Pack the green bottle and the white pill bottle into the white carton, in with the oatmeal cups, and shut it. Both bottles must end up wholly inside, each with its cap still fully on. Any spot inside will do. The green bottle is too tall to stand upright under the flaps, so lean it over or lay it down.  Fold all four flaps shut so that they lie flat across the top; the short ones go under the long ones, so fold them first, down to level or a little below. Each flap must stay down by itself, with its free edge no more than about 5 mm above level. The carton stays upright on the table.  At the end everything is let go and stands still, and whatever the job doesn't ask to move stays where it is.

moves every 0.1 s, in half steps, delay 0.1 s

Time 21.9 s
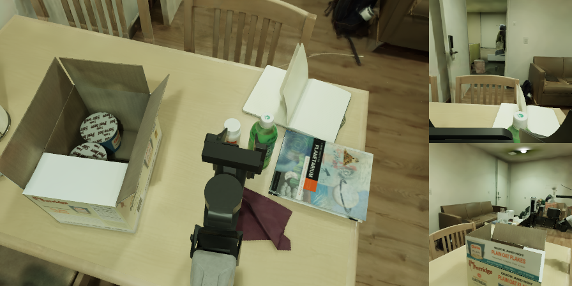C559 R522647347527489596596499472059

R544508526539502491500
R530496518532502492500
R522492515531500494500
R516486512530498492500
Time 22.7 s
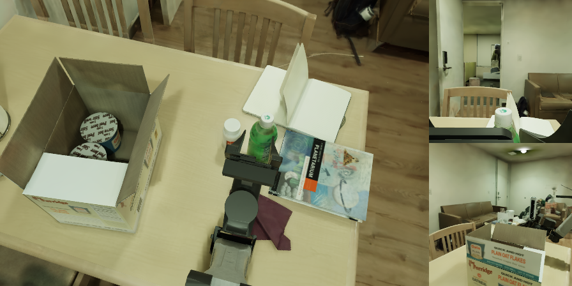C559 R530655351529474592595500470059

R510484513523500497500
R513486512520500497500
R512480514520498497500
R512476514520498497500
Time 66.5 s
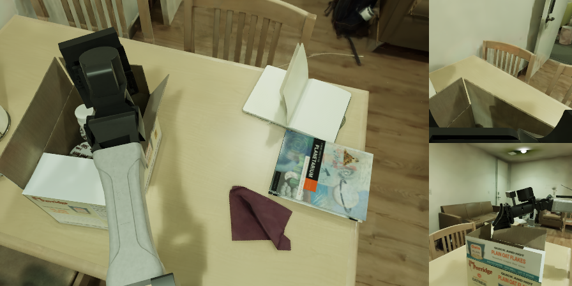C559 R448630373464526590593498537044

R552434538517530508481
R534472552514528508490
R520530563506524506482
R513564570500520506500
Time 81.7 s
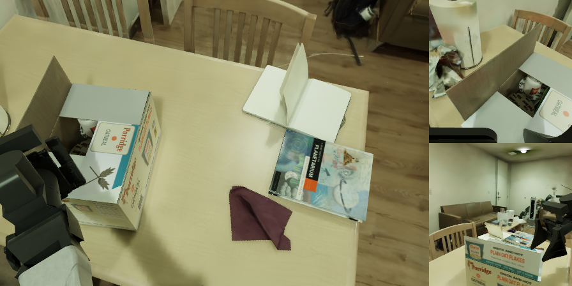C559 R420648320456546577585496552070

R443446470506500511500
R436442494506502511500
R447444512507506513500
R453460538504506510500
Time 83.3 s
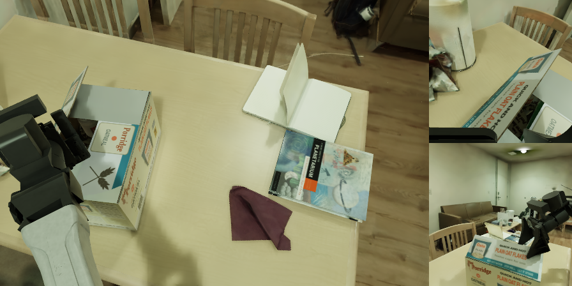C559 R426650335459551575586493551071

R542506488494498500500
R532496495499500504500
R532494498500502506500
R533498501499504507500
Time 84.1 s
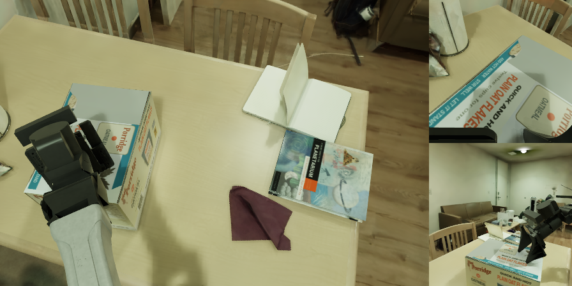C559 R431659335460555573586495551071

R520496502499506507500
R520502500497506506500
R520508500497506506500
R521510498497506506500
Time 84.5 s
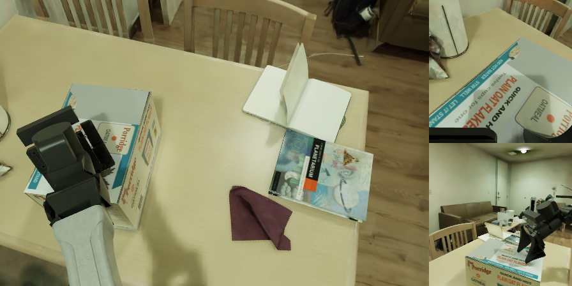C559 R431659336459554574586496551071

R521510498496506504500
R523510497494506503500
R521510495493506502500
R521510495493506502500
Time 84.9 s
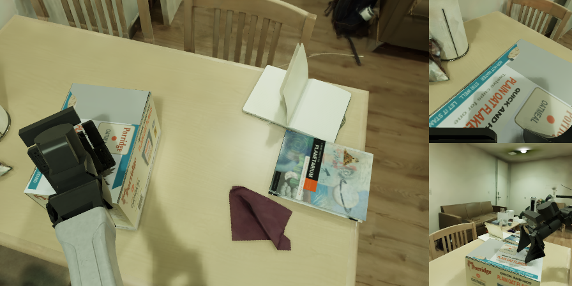C559 R431659336458552574586497551071

R521510495493506502500
R521510495493506502500
R521510495494506500500
R520508494493506499500
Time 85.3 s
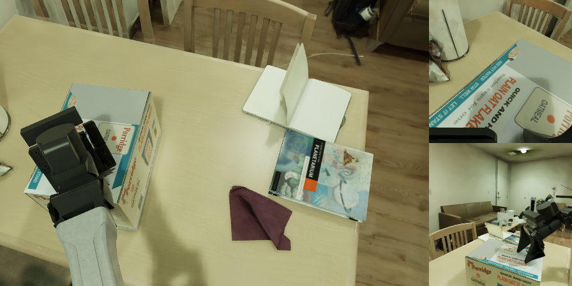C559 R431659336458552574586498550071

R520508494494504497500
R520508494494504497500
R517510494494504497500
R514508494494504497500
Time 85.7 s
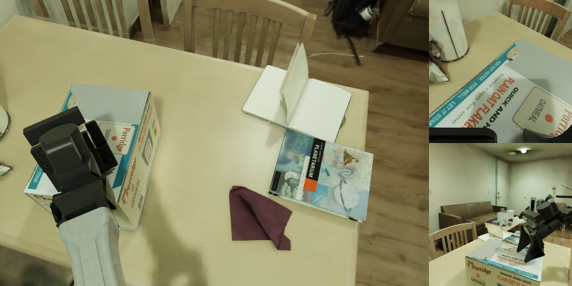C559 R433659336458552574587499550071

R507510493494504497500
R505508491494502497500
R507508493494502497500
R504508493494502497500
R504508493
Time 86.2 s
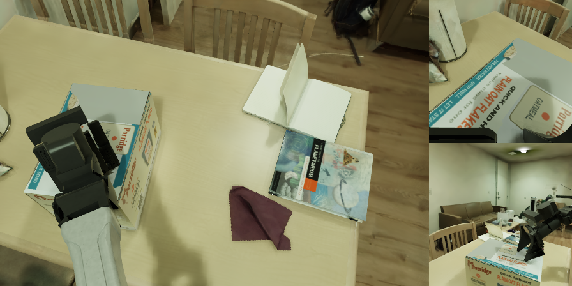C559 R434659336459552575587499549071

R503508494
R503508494
R500508494
R500508494
R501506496
R500506497
R500504497
R500504497
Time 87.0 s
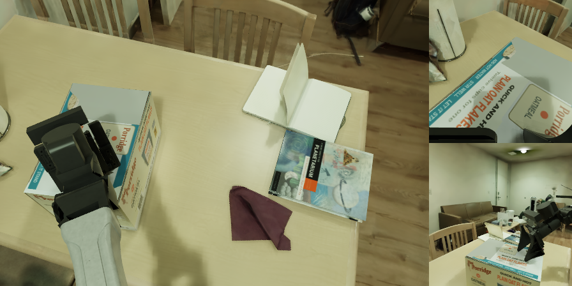C559 R434659336459553575587498549071

R500504497
R499504499
R499504499
R499504499
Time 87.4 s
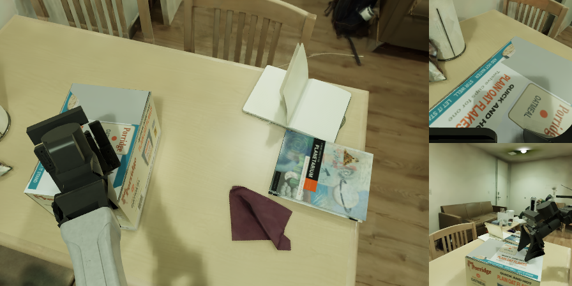C559 R434659336460553574588498548071

R497504500
R497504500
R497504500
R497496497
R500486494
R508462480500502500500
R513440469501504501500
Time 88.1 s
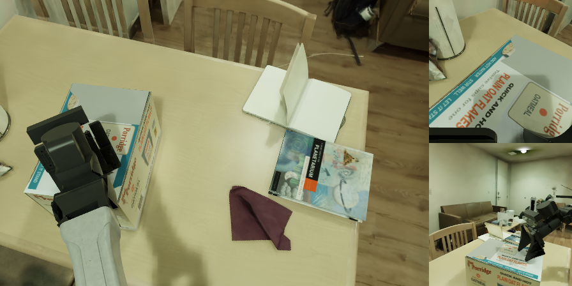C559 R435659335461555574588499548071

R527420446504510501500
R532404431509514503500
R530388434516516507500
R519376443526514511500
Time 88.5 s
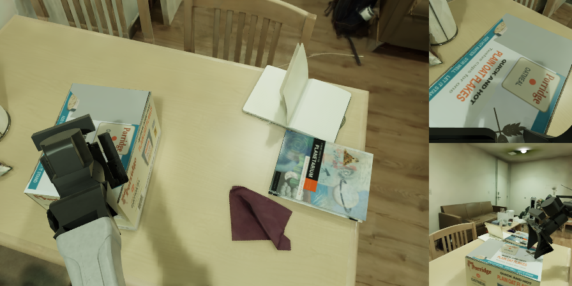C559 R445658322472567569592498539071

R503374465533510515500
R494382478536508515500
R479396493536502515500
R470408505536496515500
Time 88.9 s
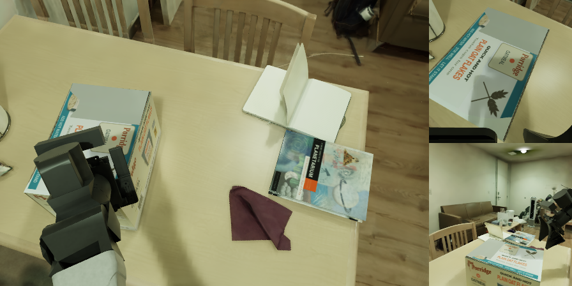C559 R452650314480568571595497530071

R465414516534492516500
R461416523536490518500
R457414528539490518500
R455410532540490519500
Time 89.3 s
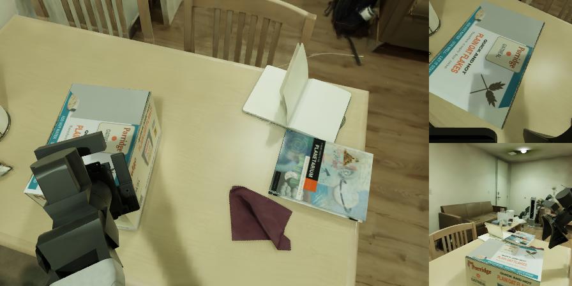C559 R453651311483570569596496528071

R454410534541488520500
R453408532541488520500
R455412535541488520500
R458422541537490519500
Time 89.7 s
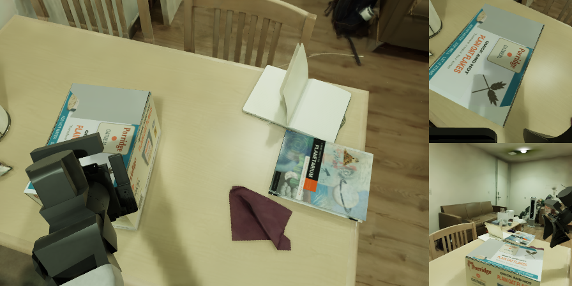C559 R452647309481567572596496529071

R467440546533494515500
R471454544527494512500
R475462540523496511500
R480468536519496509500
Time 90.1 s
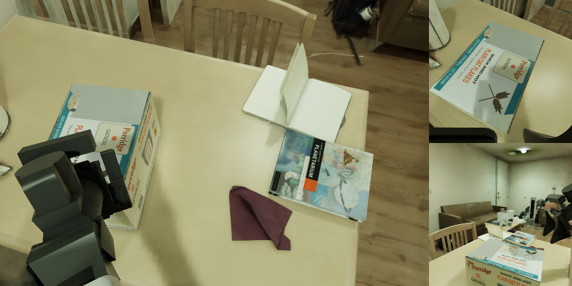C559 R450642311477561576595497531071

R484474529516498507500
R489480523511500505500
R492488517507500504500
R496494510
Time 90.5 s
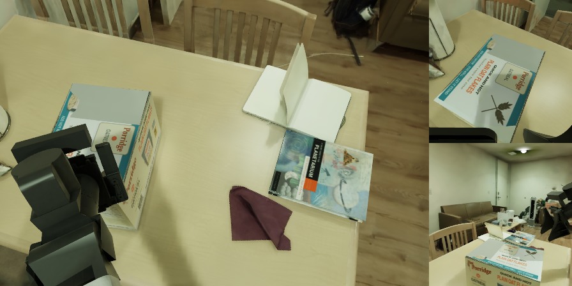C559 R448639314475555579595498532071

R497500506
R500502503
R500504503
hold
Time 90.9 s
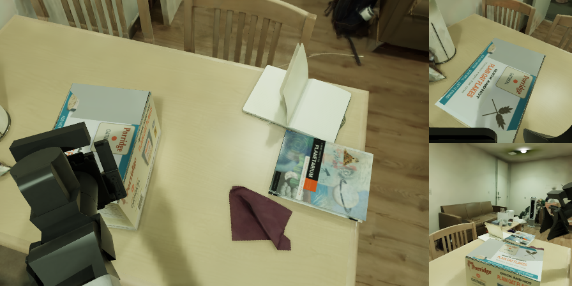C559 R447639315474555580595499532071

hold
R503496500
R501496499
R501496499
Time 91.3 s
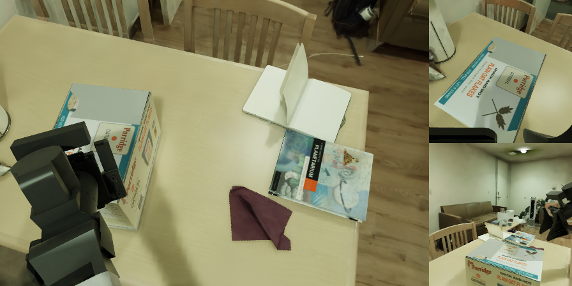C559 R447639315474555580595499532071

R503500497
R503502497
R503502497
R503502497
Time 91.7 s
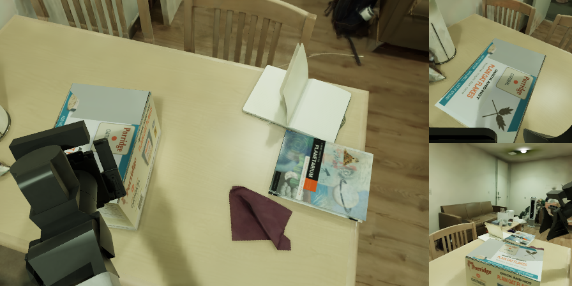C559 R447639315474555580595499532071

R503504497
R503504497
R503504497
R503504497
R501502496
R501502496
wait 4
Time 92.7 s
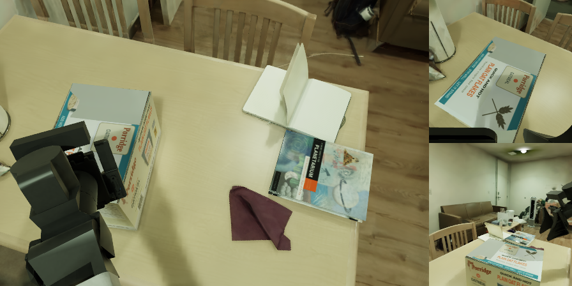C559 R447639315474555579595499532071

done
